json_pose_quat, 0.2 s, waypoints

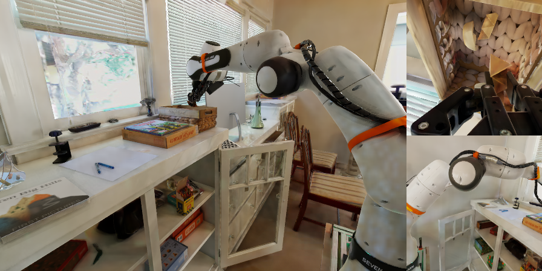R 814 -347 153, 53 -21 -82, -3 96 -27, 21. Camera 125 526 294, 56 -78 -29, -82 -57 -2
{"arm": {"position": [0.814, -0.347, 0.153], "rotation": [0.274, -0.053, 0.952, -0.127], "gripper": 0.021}}

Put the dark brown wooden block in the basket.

{"arm": {"position": [0.834, -0.388, 0.091], "rotation": [0.294, -0.086, 0.943, -0.128], "gripper": 0.000}}
